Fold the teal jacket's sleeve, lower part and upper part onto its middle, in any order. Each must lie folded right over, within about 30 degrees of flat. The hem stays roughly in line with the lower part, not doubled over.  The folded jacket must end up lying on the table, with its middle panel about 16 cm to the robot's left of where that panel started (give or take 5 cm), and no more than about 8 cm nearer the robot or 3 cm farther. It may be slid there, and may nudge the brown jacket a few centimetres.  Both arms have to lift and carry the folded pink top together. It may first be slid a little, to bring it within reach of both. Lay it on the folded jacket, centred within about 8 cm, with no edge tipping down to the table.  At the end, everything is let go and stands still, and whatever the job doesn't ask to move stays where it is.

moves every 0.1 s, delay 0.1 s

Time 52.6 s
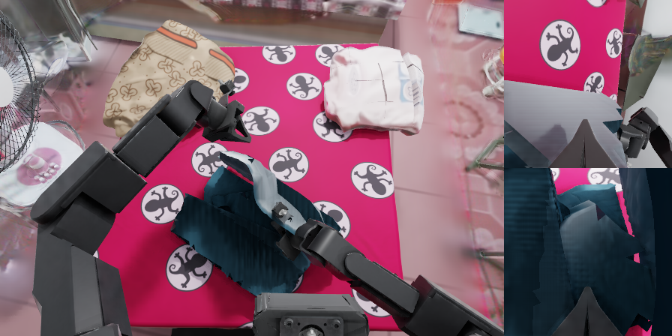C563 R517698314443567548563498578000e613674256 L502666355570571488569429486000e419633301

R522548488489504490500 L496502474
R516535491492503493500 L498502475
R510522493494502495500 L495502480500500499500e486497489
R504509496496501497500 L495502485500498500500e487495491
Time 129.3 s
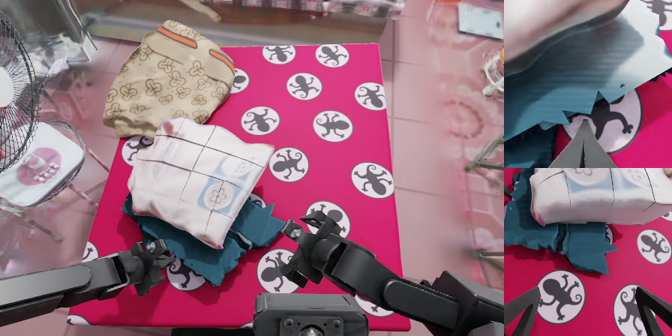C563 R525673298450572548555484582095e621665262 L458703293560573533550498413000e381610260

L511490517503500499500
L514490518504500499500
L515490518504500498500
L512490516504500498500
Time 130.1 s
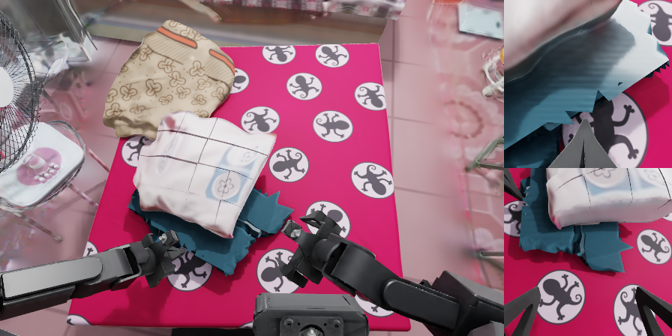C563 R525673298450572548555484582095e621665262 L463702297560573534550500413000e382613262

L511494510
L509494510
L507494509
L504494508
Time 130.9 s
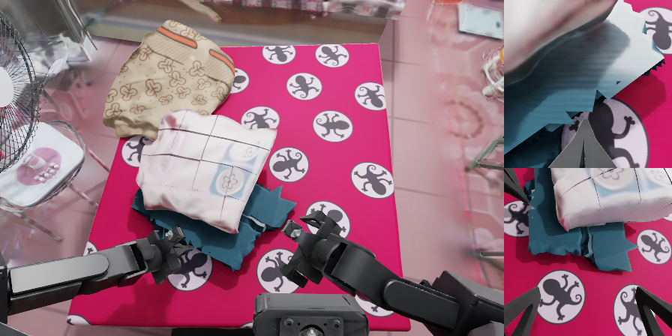C563 R525673298450572548555484582095e621665262 L466701299561572535550500413000e383614264

L501498502
L501498501
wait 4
L492495491
L483491481
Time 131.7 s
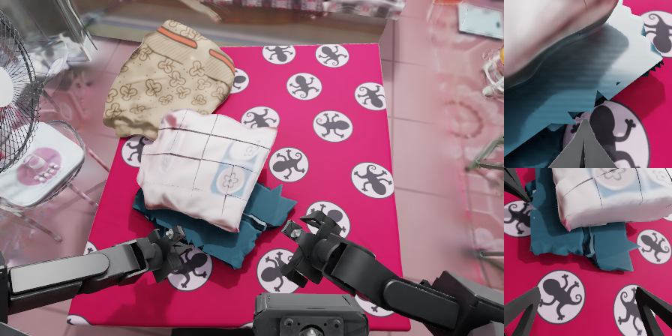C563 R525673298450572548555484582095e621665262 L467699299562570535550500413000e382612262

L475487476
L471487475498499502500
L476482478
L476480481
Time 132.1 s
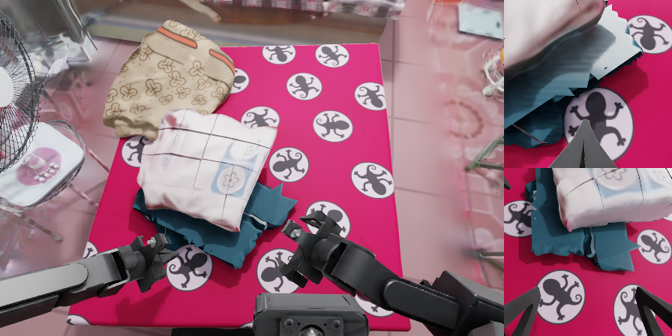C563 R525673298450572548555484582095e621665262 L459692292562570535550499413000e379604253

L478479486
L479481488
L484484492
L486487494
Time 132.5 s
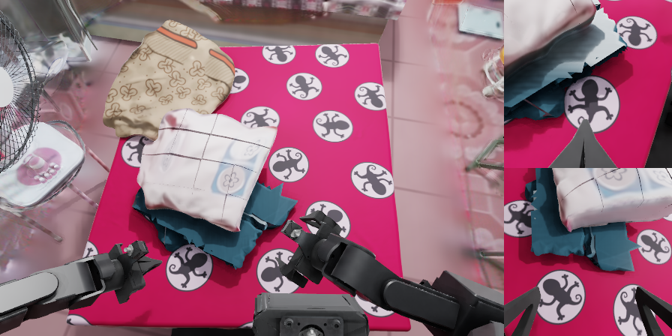C563 R525673298450572548555484582095e621665262 L452684287562570535550499413000e376596243

L491494496
L494498498
L496501498
L496501498
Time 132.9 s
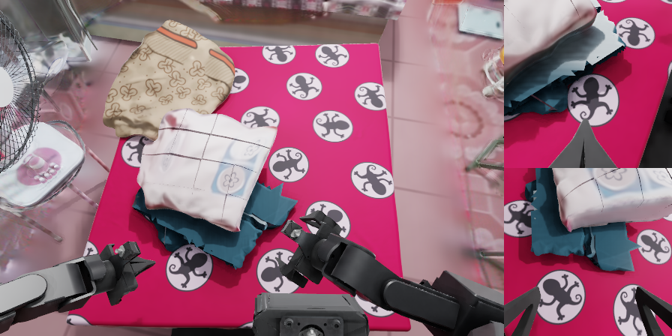C563 R525673298450572548555484582095e621665262 L451682287562570535550500413000e376593240

L496501498
L496501498
L496501498
L497501498
L499501498
L499501499
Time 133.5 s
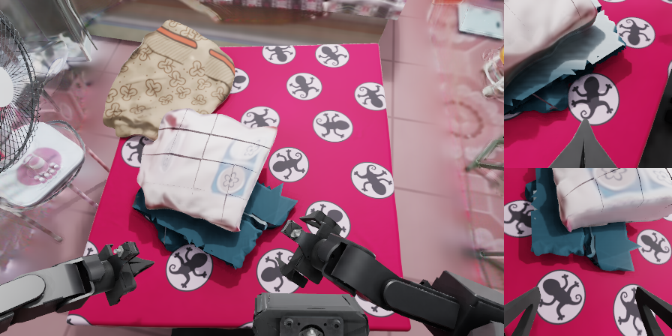C563 R525673298450572548555484582095e621665263 L450682287562570536550500413000e376593239

hold
R497508512499496501460
R493515525497492501460
R503517533499498497460
R503519535498498497460
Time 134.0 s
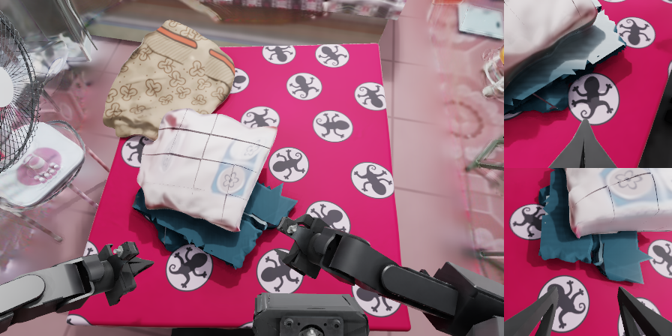C563 R521674301443571541547488587052e622662266 L450682287562570536550500413000e376593239

R497522530496493499460
R502518533499498497474
R501522531497498497494
R493522525496494499500
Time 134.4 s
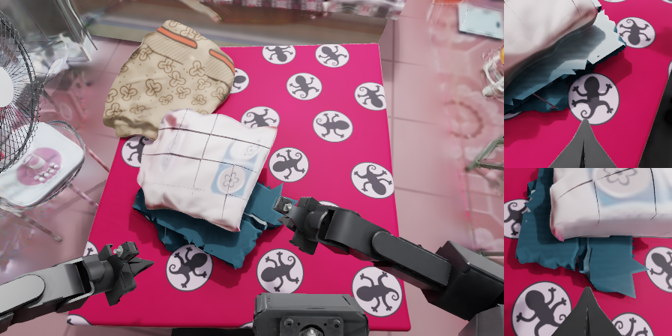C563 R520680310440573533539491592000e622658272 L450682287562570536550500413000e376593239

R497521528497497498500
R492519519497496500500
R490519510496495500500
R491519509496496499500
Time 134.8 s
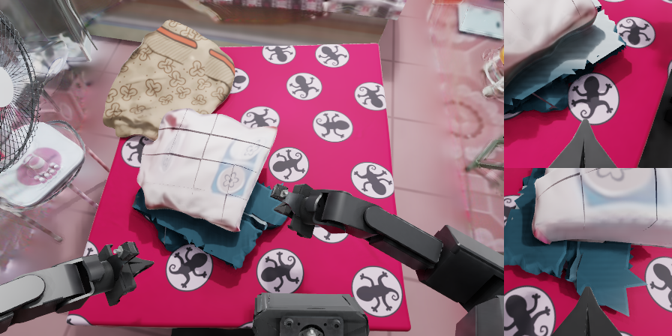C563 R518686319437573525531494595000e621656277 L450682287562570536550500413000e376593239

R491515509498497499500
R494513506498498499500
R494511502497497500500
R493511501497496500500
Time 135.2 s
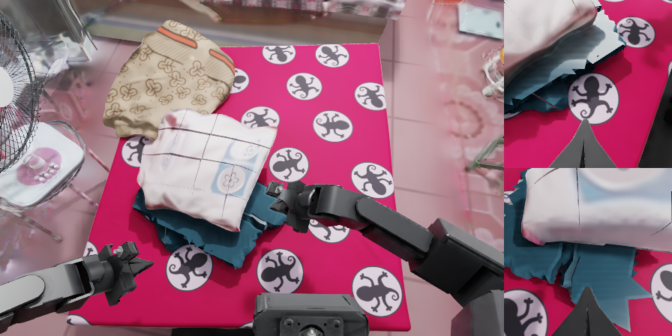C563 R516689321435574521526496596000e618656280 L450682287562570536550500413000e376593239

R493511503497496499500
R492511502497495500500
R493510503498496500500
R496509502498498499500
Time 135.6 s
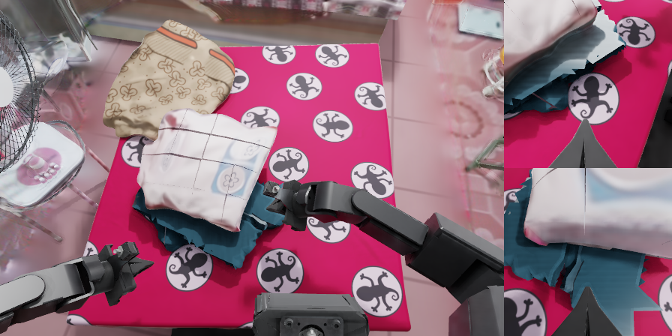C563 R514692321434574515520498598000e617655282 L450682287562570536550500413000e376593239

R496506501
R496504500
R496504499
R496504499
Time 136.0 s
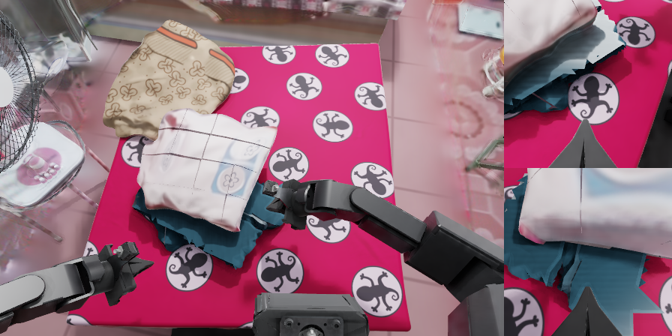C563 R514692322434574515520498598000e616655283 L450682287562570536550500413000e376593239

R496504499
R497503500
hold
hold
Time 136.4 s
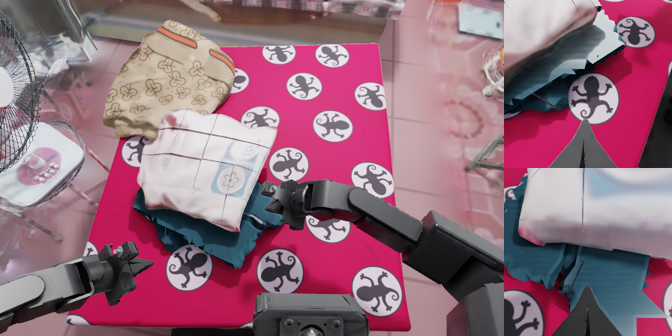C563 R513693322434574514519499598000e616655283 L450682287562570536550500413000e376593239

hold
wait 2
R495506496
R491513492
R491514488
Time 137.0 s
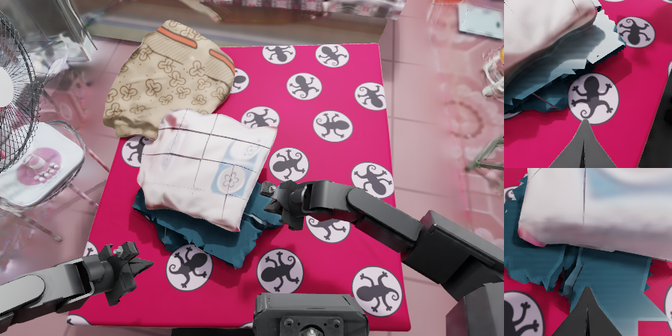C563 R512694322434574514519498598000e615655283 L450682287562570536550500413000e376593239

R495514485
R497513483
R496510481
R496506484
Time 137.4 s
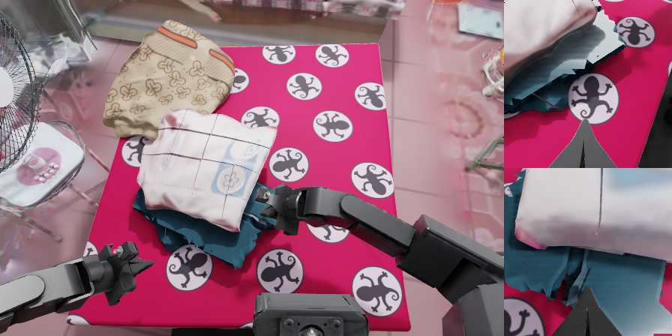C563 R510697320435575515520498598000e613658282 L450682287562570536550500413000e376593239

R495501483
R494499484
R493500483
R494500483
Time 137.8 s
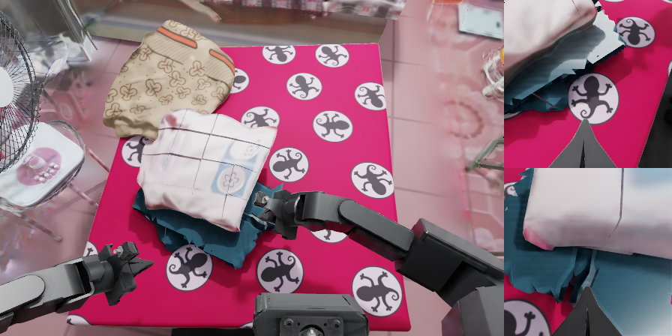C563 R509698317435574515520498598000e613659281 L450682287562570536550500413000e376593239

R494500483
R494500483
R495500484
R497500487
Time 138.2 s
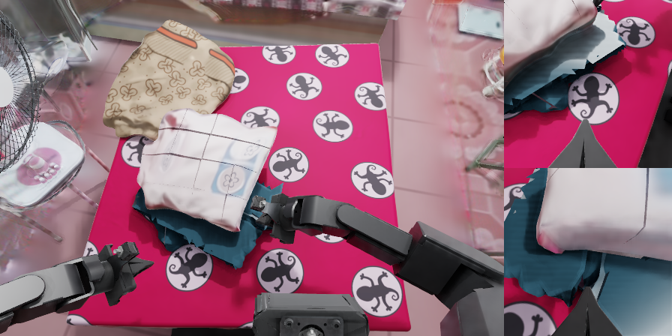C563 R508698314435574514520498598000e612660281 L450682287562570536550500413000e376593239

R498500490
R498501491
R498501491
R499501493
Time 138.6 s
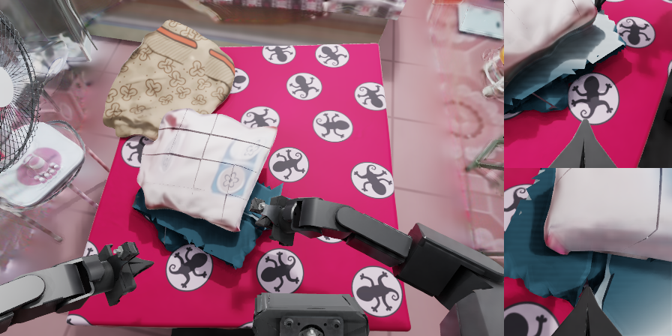C563 R507698313434574514519499598000e612660280 L450682287562570536550500413000e376593239

R499500496
R500500497
R500500498
R500500498
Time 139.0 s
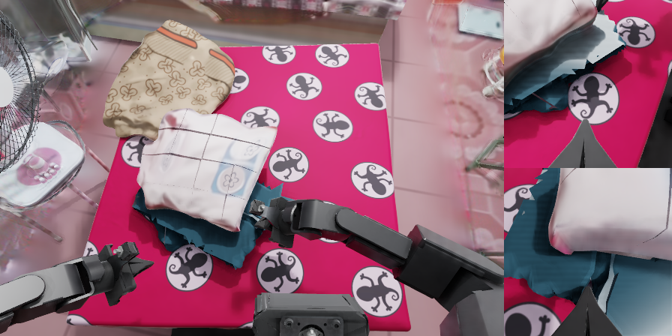C563 R507698313434574514520499598000e612661280 L450682287562570536550500413000e376593239

hold
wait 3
R500497502500501501500 L514507500500499500500
R499493504 L527513500500497500500
R499492504500502502500 L537514493
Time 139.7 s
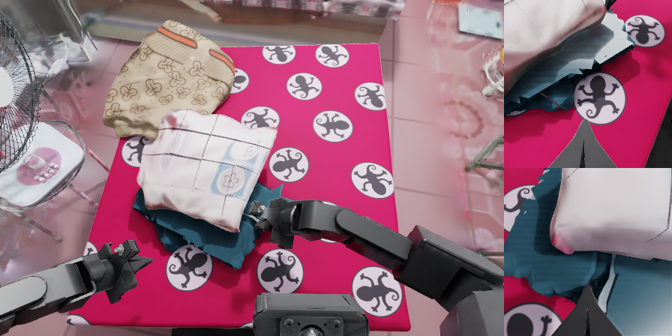C563 R507697312434574514519499598000e612661279 L452684290558571541555504416000e377596243

R498491508501502503500 L540515487497501497500
R499492510501502503500 L535517492498497499500
R500493513500503502500 L536516489496500498500
R501494516501503502500 L537516490497501497500
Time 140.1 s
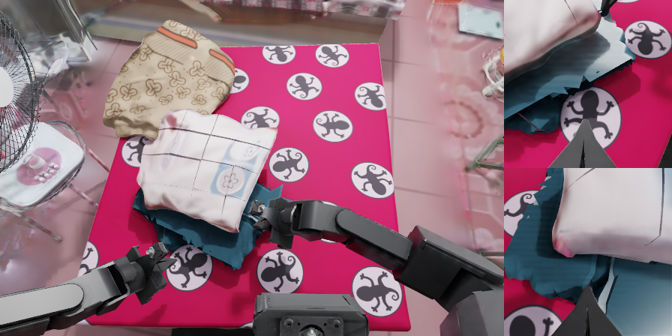C563 R506696312432572514520500598000e612661279 L465689288558570541556503417000e379608255

R501496519501503502500 L533518495498498499500
R502497521501504502500 L533519491496499498500
R502499522501504501500 L529516493497500497500e514536515
R502500521501504501500 L520515498498498499500e512530509
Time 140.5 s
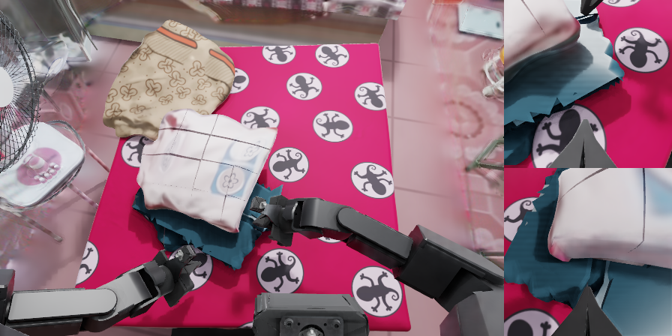C563 R506695314430570515521500598000e612661279 L475694288557570543559502419000e384619264

R502500520501504501500 L516514503
R503499520501503501500 L514512505500499500500
R503499518501503500500 L508511503
R503500518501504500500 L506509504500498500500
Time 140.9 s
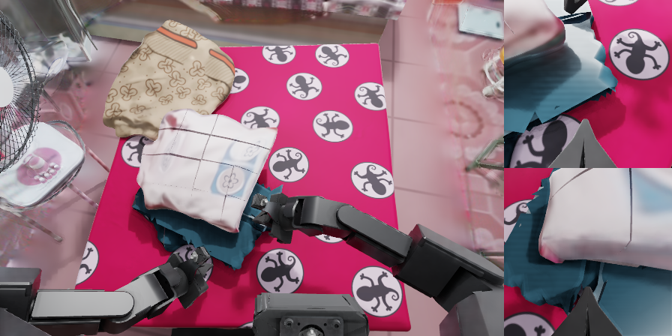C563 R506696316429569515522501598000e612661279 L481698288556571543560501420000e388628268

R501500517502503501500 L504508506
R501501517502503501500 L505508505499498500500
R502503517501504500500 L505508505
R502502516501504500500 L506508505499497500500
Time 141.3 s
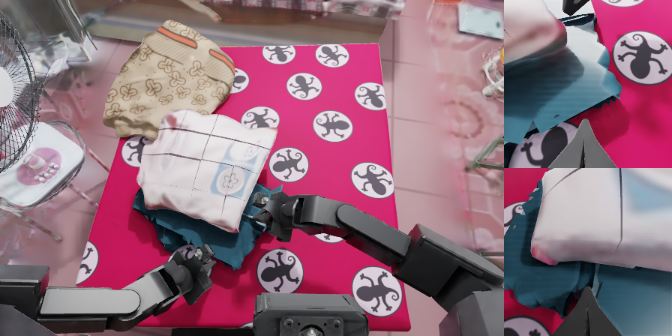C563 R505697317428568516523501597000e612661279 L483699291555570545562501421000e390630269

R502501516501503500500 L505508504
R503501514501503500500 L503507503
R503501514501503500500 L501506503
R503500513 L500505502
